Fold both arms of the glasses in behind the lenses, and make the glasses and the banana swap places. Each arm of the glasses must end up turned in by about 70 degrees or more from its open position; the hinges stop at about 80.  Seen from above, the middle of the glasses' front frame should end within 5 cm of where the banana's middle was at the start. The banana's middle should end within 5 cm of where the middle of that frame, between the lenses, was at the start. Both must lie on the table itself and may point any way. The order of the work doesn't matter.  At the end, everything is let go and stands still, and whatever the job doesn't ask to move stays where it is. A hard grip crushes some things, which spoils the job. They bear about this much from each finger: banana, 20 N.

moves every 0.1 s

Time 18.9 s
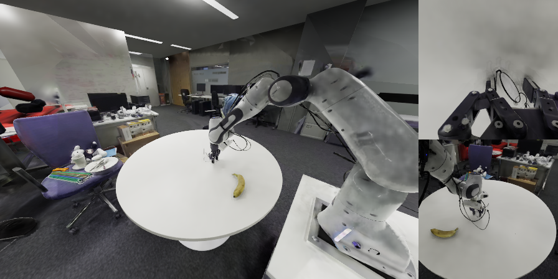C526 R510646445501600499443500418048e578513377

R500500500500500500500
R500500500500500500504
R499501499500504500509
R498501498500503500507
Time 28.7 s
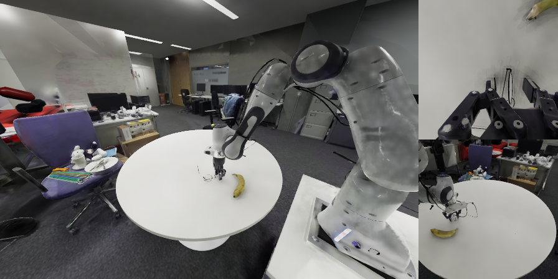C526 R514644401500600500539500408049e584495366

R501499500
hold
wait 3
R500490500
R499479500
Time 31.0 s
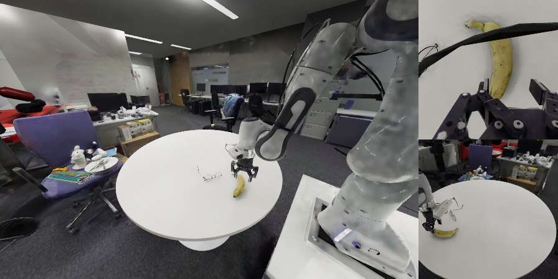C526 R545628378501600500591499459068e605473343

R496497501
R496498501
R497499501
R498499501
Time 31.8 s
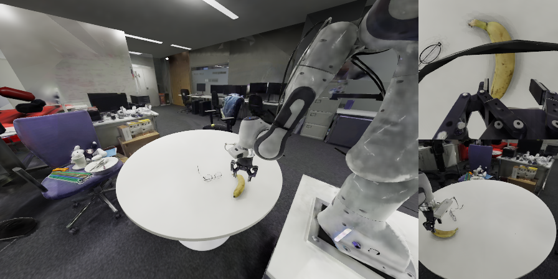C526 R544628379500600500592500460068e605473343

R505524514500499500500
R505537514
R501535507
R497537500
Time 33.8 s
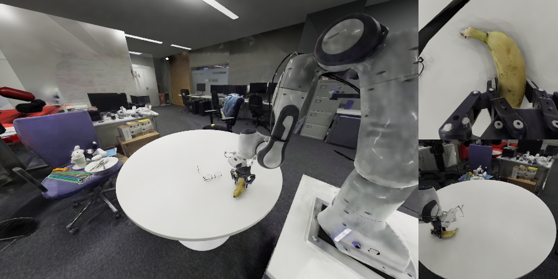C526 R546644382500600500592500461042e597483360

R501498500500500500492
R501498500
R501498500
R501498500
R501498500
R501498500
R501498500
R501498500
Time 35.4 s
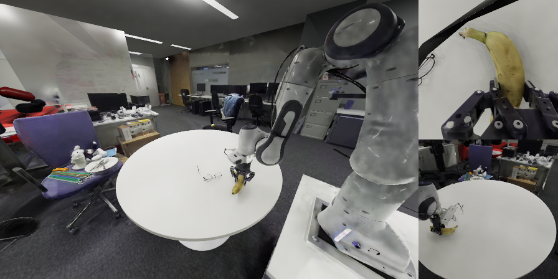C526 R544639383498600499592501461038e601480357

R508493499
R507497498
R505499499
R504499500
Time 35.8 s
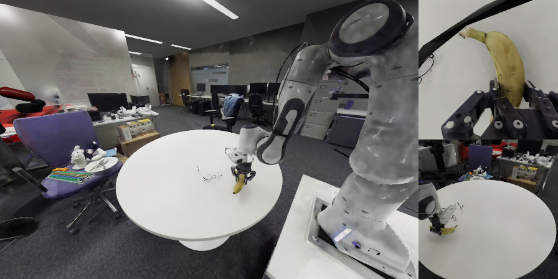C526 R545638382499600499592501461038e601479356

R503499500
hold
hold
hold
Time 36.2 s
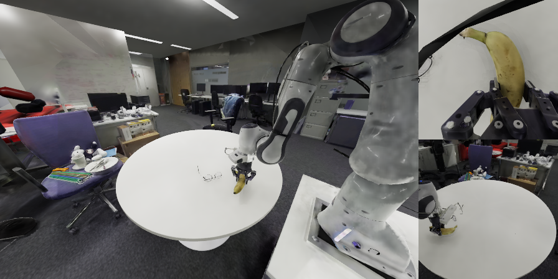C526 R546638382500600500592500461038e602478355

hold
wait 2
R500489500
R499477500
R494465511
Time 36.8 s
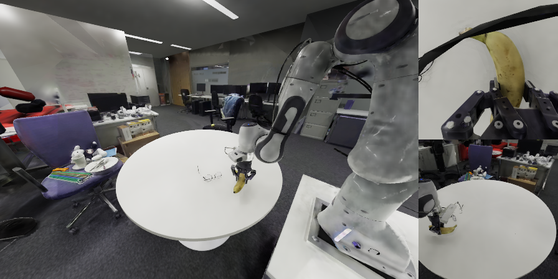C526 R545635382500600498592499461038e603477353

R490457523
R485467535
R479479543
R475492544
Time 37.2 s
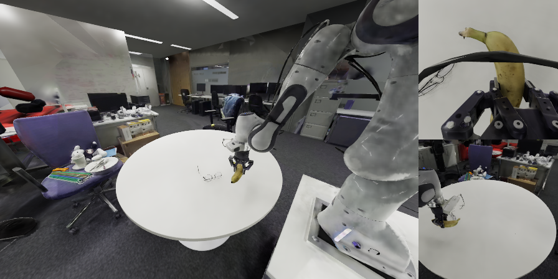C526 R542624390501600501592499461038e606474348

R472501545
R471507547
R471510548
R470512549
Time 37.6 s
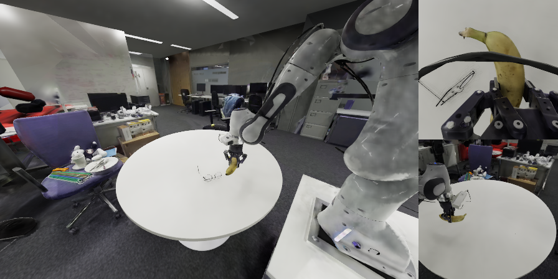C526 R536622402500600501592500461038e605477353

R468513550
R469513549
R469513550
R470514551
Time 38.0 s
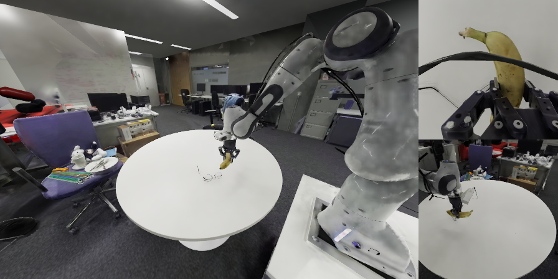C526 R528622414499600500592500461038e603482362

R471514550
R471515552
R471515553
R472516552
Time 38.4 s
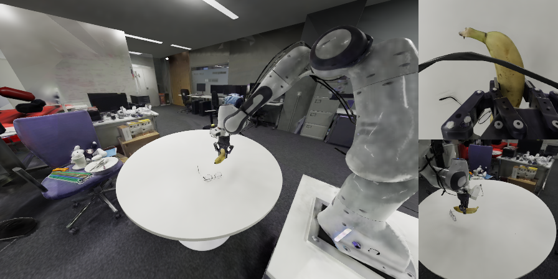C526 R521621426499600499592501461038e600488369

R473522552
R474528552
R480529543
R486539532
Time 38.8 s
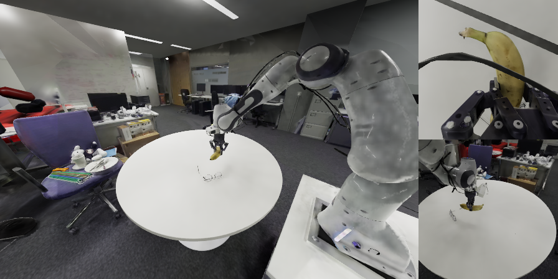C526 R514623436498600499592501461038e596496375

R492545523
R497544517502500497500
R499543514502500498500
R499539513503500498500
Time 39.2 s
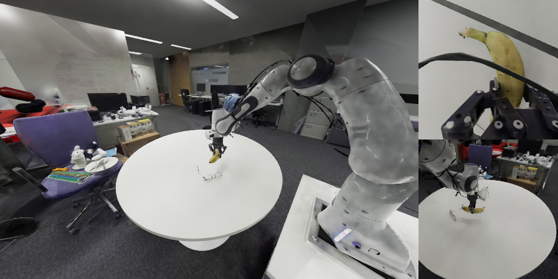C526 R513632438500600497592499462038e593502379

R498535513503500499500
R497532513504500499500
R497530513504501500500
R497527513504501500500
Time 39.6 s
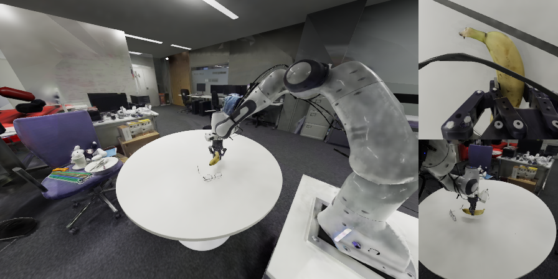C526 R513636438500600497593499462038e592505381

R498526512504501500500
R499526512504501500500
R499527512504501499500
R499526511504501499500
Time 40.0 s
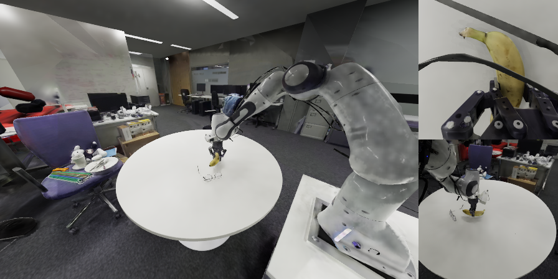C526 R513639439500600497593499462038e592507381

R498523511504501499500
R498521511504501500500
R498519511504501500523
R499518511504502500523
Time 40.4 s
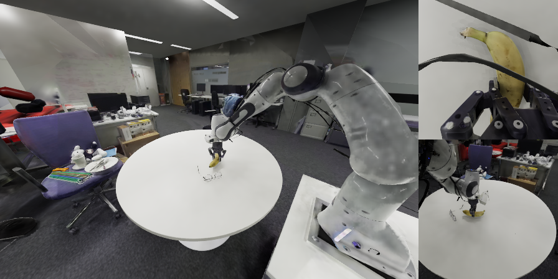C526 R513640439500600497593499463045e591508382

R499518511504502500520
R500517508503502499511
R499514504
R499508502
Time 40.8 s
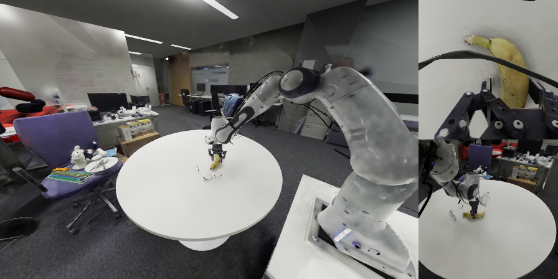C526 R513644441501600500592499462060e590510383

R499502501
R500497501
R501496501
R501497500
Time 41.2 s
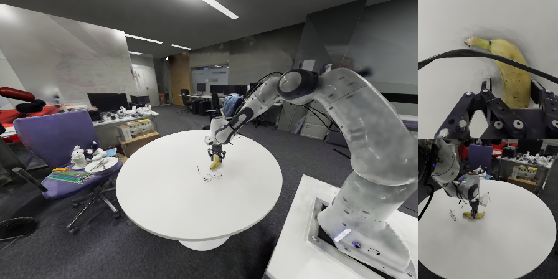C526 R512645442500600500592500461060e589511383

R502497499
R502498498
R502498498
R502498498
R502498498
R502498498
R502498498
R502498498
R502498498
R502499497
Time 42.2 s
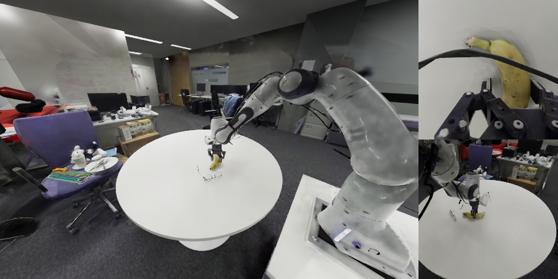C526 R512644442500600501592500461060e589511383

R502499497
R502500497
R502500498
hold
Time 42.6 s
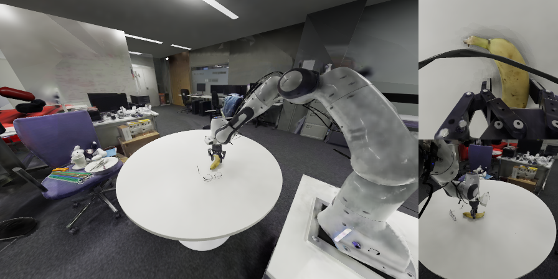C526 R513644441501600500592500461060e590511383

hold
hold
hold
hold
R500489500500500501527
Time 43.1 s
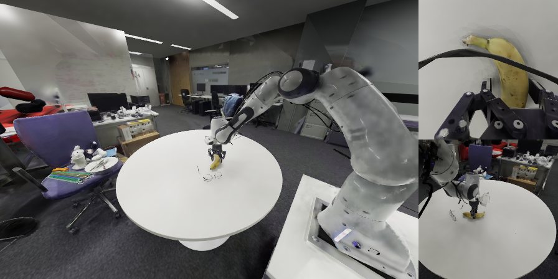C526 R513644441501600500592499461061e590510383

R500479500500500501527
R498463494499500501525
R496451487499500501515
R493459472499498501506
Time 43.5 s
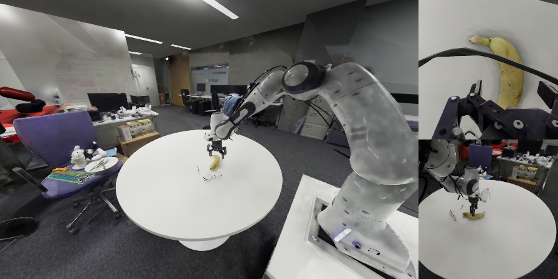C526 R512635441501600501592500462088e591506380

R490471459498497501500
R490485451498496500500
R489494447498496500500
R488498448499495501500
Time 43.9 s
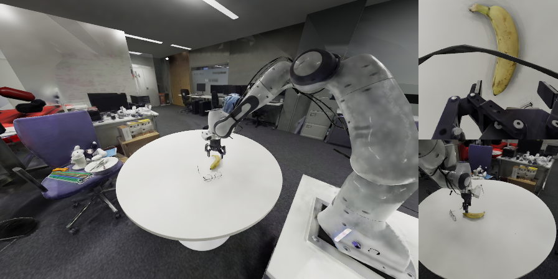C526 R509629428502600500594498467088e592499375

R486499450499495502500
R484499453500494503500
R483498454501494503500
R482498455501494503500
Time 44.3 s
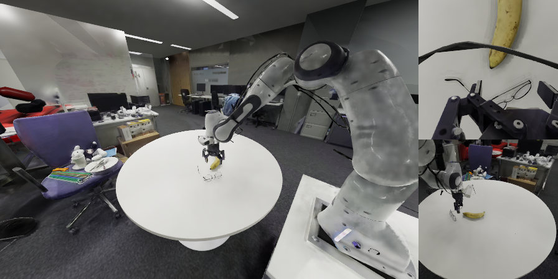C526 R506630412503600499596496473088e590495371

R486498469501496503500
R486498473502496503500
R487498477502496504500
R486498478502496504500
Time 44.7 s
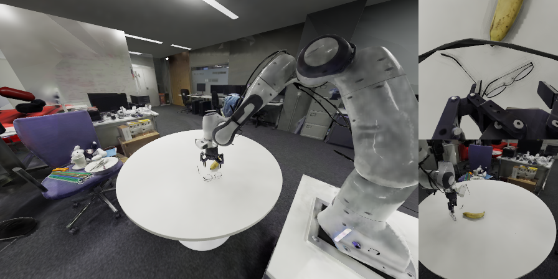C526 R504629403504600498597496477088e589493368

R486498479502496504500
R487498483502496504500
R488498489502497504500
R489498492502498504500
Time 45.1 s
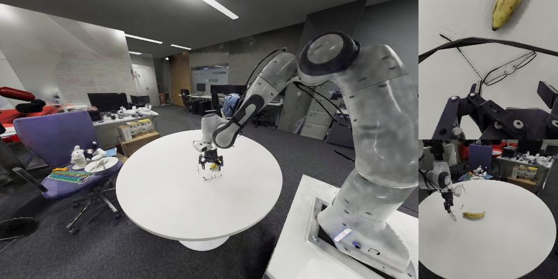C526 R502629397504600499598496481088e588492366

R489498493502498504500
R488498493502498504500
R488498492501498504500
R487498492501498504500
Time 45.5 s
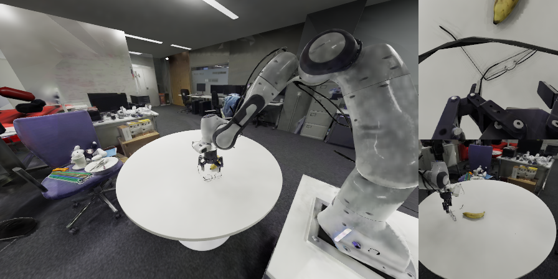C526 R502629394504600499598496483088e588492365

R487498493501498504500
R488498496502498504500
R489498498502499504500
R490498500502499504500
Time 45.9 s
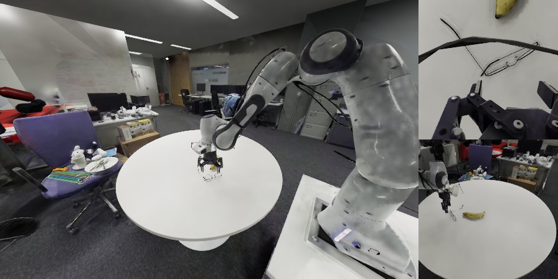C526 R501629392503600499599496484088e587491365

R490498501502500504500
R490499502502500504500
R490499502501500504500
R492499501
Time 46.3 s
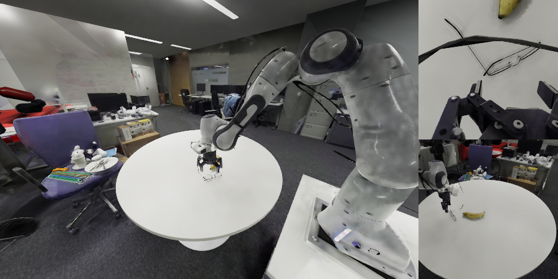C526 R500629393501600500599499484088e587491365

R495500501
R497500500
hold
hold
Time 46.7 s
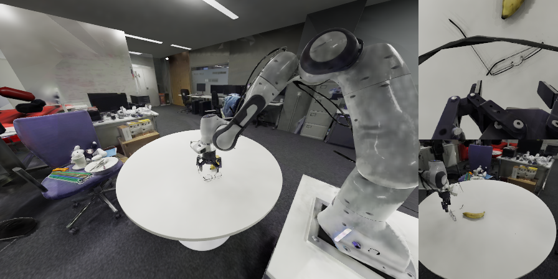C526 R499629393500600500599500484088e587492365

hold
R497509498497500500500
R495517497494499500500
R494529496490499501500
R492538497488499502500
R491542499486499503500
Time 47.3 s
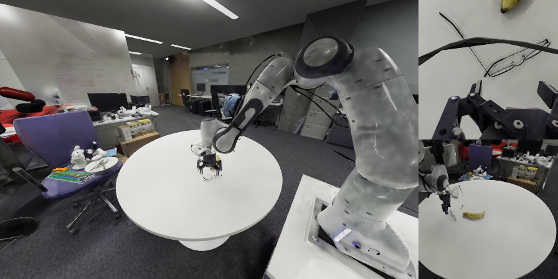C526 R499635391501600495599498484088e586495368

R490541501485499504500
R490530501487499503500
R489524501490499503500
R489520500493499503500
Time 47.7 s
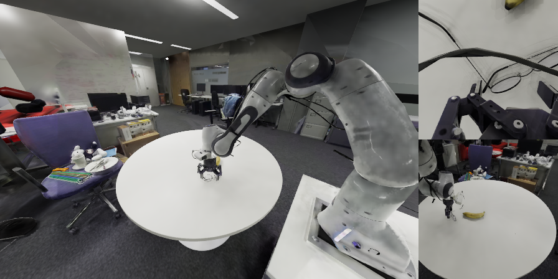C526 R499644392500599487599498484088e585503375

R490513499495498502500
R493510502496498502500
R495508506496498502500
R495506509497498502500
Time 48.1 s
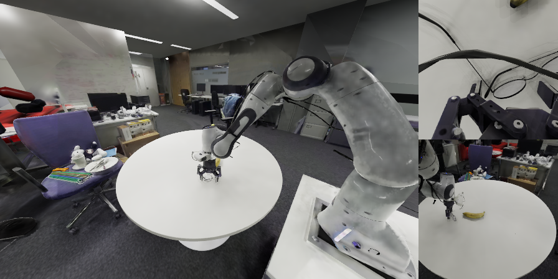C526 R499646392499599486599499484088e585505376

R496505512497498502500
R497505510497498501500
R497505510497498501500
R497505509497498501500
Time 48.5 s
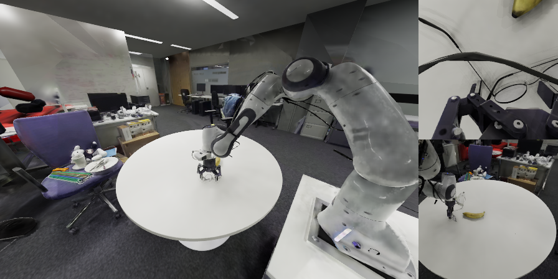C526 R498646394498599486599500484088e585506377

R496505509497498501500
R497505509496498500500
R497505507496498500500
R498505505496498500500
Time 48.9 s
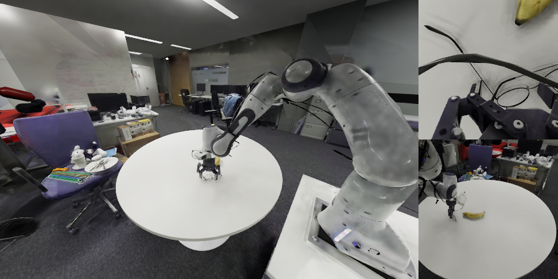C526 R497646396497599486599501484088e585506377

R499505503496498500500
R500505502496498499500
R500504502496498499500
R500503502497499499500
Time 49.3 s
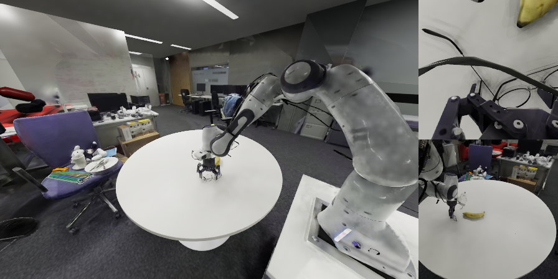C526 R497647396497599484599500484088e585507378

R500502501
hold
hold
hold
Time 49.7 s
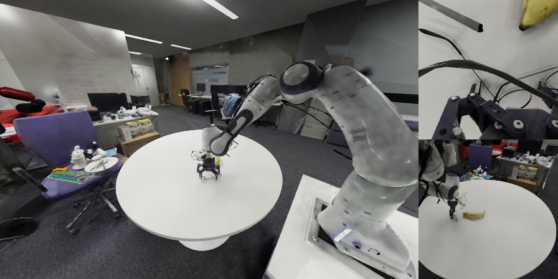C526 R497648397498598483599500485088e585509379

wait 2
R501498501
R502497503500502500500
R502497503500502500495
R503497503500502500495
R503497502500501500495
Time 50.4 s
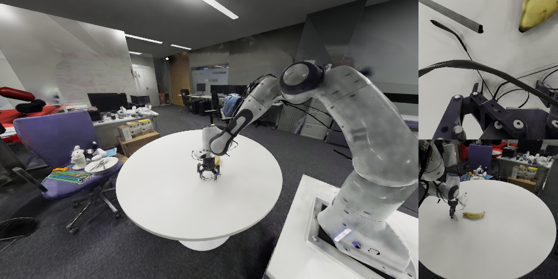C526 R497648397497598482599500484082e585509379

R503498501
R503498501
R503498500
R502498500
R502498499
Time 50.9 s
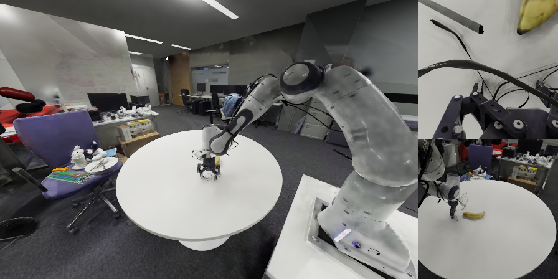C526 R498648398497598482599500483082e585509379

R502498499
R502498499
R502498499
R502498499
R501498498
R501498498
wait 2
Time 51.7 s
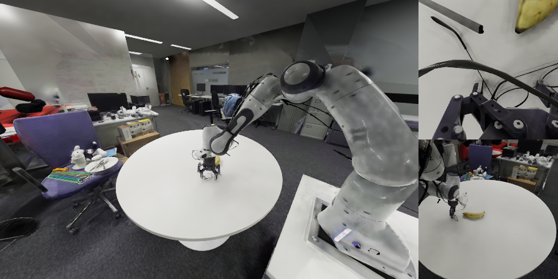C526 R498647397498598482599500484082e586508379

hold
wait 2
R500500502500502500500
R501499504500504500500
R501499504501504500494
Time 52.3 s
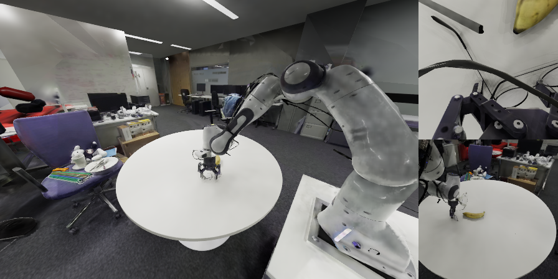C526 R498647398497598482598499483082e586508379

R501499503501504500494
R500500501501503500500
hold
hold
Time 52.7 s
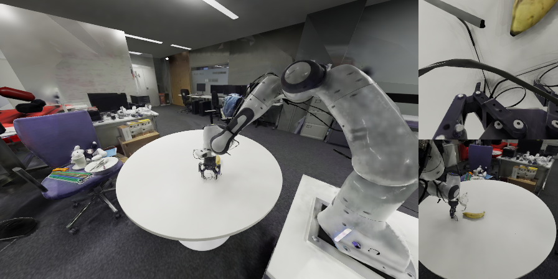C526 R499647398497598482598499482076e586507379

hold
hold
R498500501
R498500501
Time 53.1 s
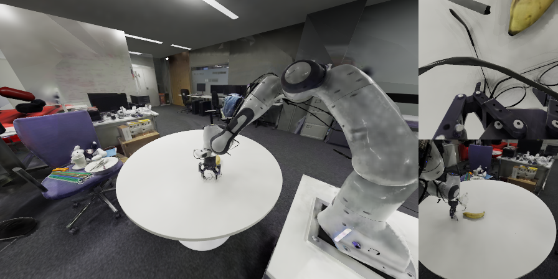C526 R499646398497598482598499480076e586507379

R498500501
R500500503501503500500
R502499504501506500500
R503499504501505500494
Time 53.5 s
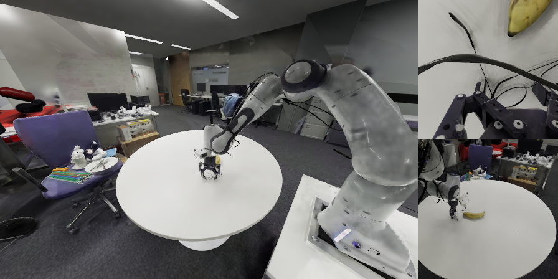C526 R499646398496598483597499477076e586507378

R503499503500503500494
R502500502500501500495
R501500501
hold
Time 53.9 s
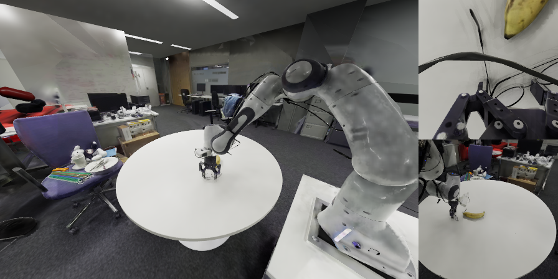C526 R499646399496599483597499475070e586506378

hold
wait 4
R501499502501505500500
R503498504503510499500
R503499504503509499493
